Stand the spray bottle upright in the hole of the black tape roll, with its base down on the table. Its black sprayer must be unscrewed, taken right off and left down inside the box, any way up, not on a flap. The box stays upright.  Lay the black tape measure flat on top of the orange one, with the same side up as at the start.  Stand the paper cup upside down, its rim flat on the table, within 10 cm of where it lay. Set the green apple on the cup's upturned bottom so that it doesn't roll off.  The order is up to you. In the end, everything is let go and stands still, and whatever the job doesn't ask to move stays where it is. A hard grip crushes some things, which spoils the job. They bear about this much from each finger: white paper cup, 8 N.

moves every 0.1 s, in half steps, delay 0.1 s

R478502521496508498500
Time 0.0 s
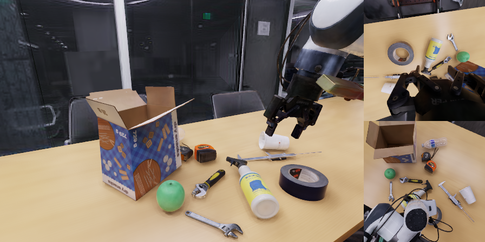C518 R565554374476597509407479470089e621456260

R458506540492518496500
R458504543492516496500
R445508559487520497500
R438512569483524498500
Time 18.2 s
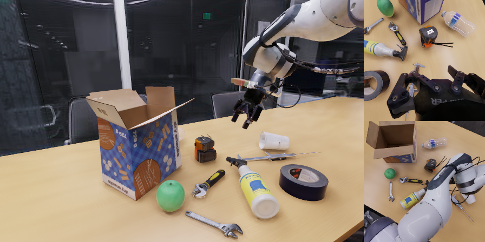C518 R558570447455589490476499597089e596476338

R567500509502522512476
R577504512503524513479
R560502507502518509489
R565504506502516509500
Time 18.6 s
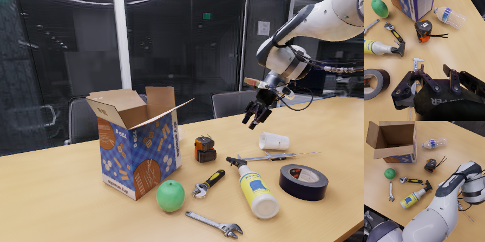C518 R569571449449586495488498599065e600475338

R568506507502516509500
R577510512502516509500
R560508507502512506500
R564512509501512504500
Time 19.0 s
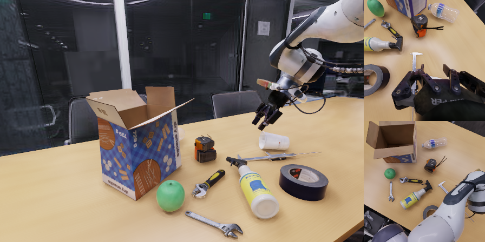C518 R580572451446584500496497600065e604475338

R566516511498512504500
R577522515498512504500
R557520513498508504500
R561522514498508504500
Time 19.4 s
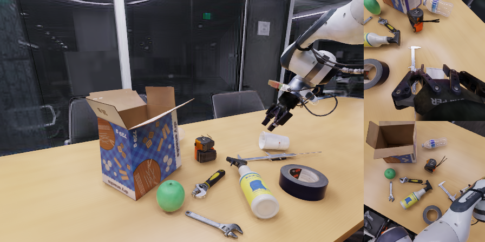C518 R591574452444583503502498600065e608476339

R557522515498508504500
R556520518497508505500
R552518519497506505500
R541514518498504504500
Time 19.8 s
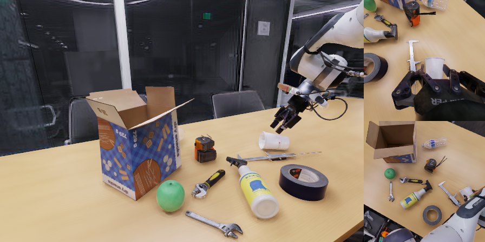C518 R600577453444582506508498600065e610477340

R532514517
R524514517498502504500
R518514516
R517514514497502503500
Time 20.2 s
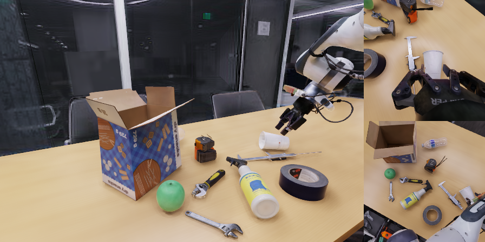C518 R605580454443582507510499599065e613479342

R516512513
R517512512497502503500
R517510512
R515508511498502504500
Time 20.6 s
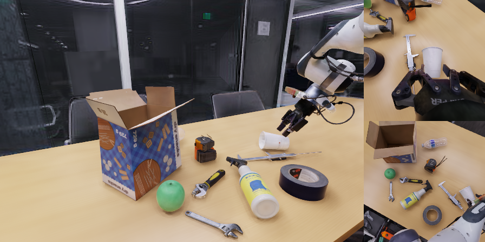C518 R608581454443582507512499599065e613480343

R510506512
R506504511
R502502509
R500500510
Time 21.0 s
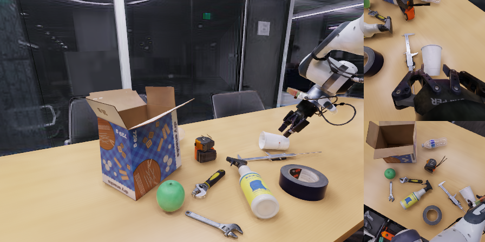C518 R609582455443582508513499599065e614481343

R499500508
R499500508
R501502507
R502502506
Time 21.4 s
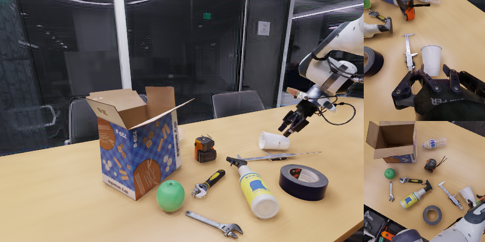C518 R609582455442581508513500599065e614481344

R501502504
hold
hold
R497498500
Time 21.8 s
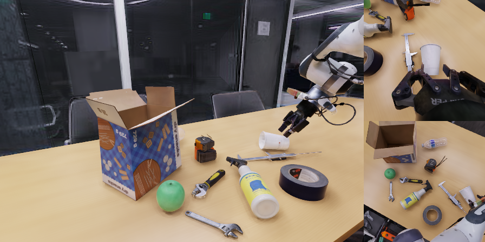C518 R610583456442581507512500599065e615483345

R497498500
R499498498
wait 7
R499504496
R499510496
R499512496
R498518494
R501524494
R501524494
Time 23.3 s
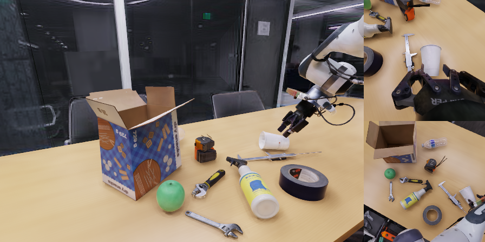C518 R609583456441581507512500599065e615483345

R500526497
R502528499
R501526502
R501528502
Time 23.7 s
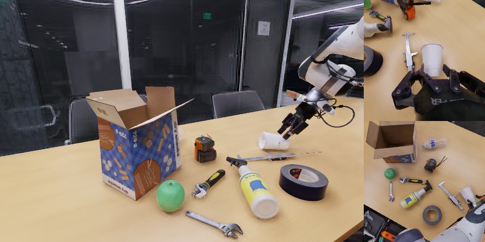C518 R609585455441581506512502599065e615483345

R501528502
R501526502
R501524502
R504524502
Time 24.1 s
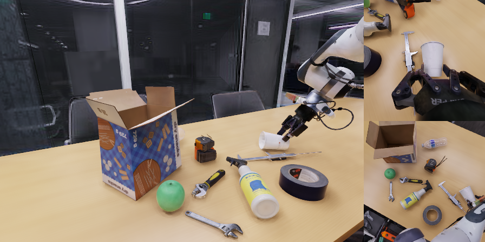C518 R609588455441581506512502599065e615484346

R504524502
R504524502
R501524502
R501524502
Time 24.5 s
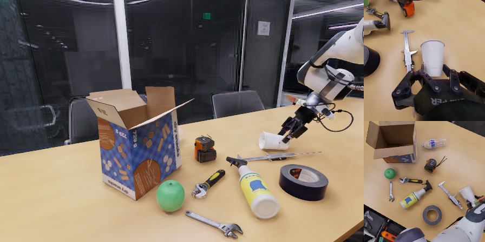C518 R609589455441581506513502599065e615485347

R501524502
R501524502
R504524502
R504524502
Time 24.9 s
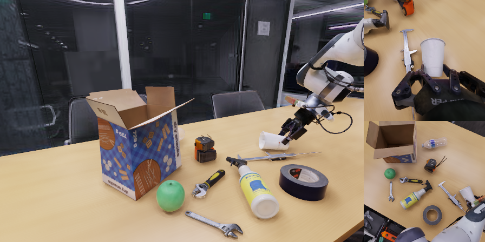C518 R609591455441581506513502599065e615486347

R504526502
R504528502
R504532502
R504536502
R504538502
R504542502
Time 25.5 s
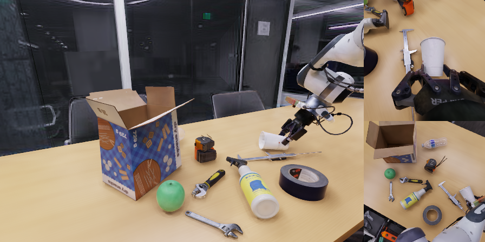C518 R609592455441580506513502599065e615486347

R504546502
R504550502
R500500500500500500500
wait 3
R500480500499500493500
R500460500498498488500
R497440500497496471500
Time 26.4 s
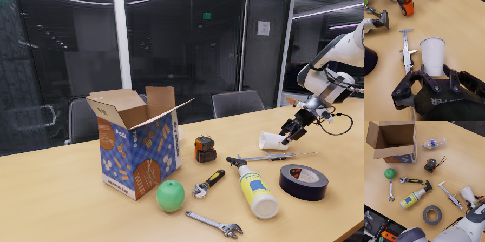C518 R609591455440580507513501599065e615486347

R495428497496494457500
R489426496497494446500
R484432500499494442500
R483444501500494440500
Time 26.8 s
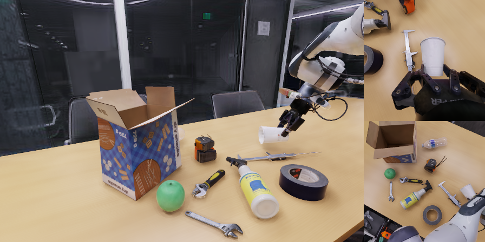C518 R607581456455589503509501600065e610481344

R486456499502496439500
R493468501502496439500
R497474500502494439500
R503482500503494441500
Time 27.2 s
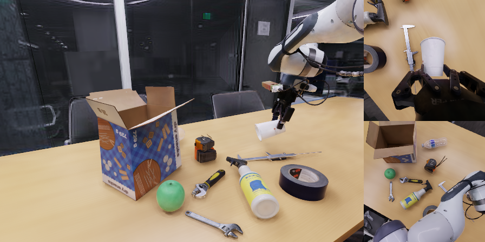C518 R602574456482598501506500600065e600477340

R507486502503492441500
R511488504501492442500
R512494505501492442500
R515498509500492440500
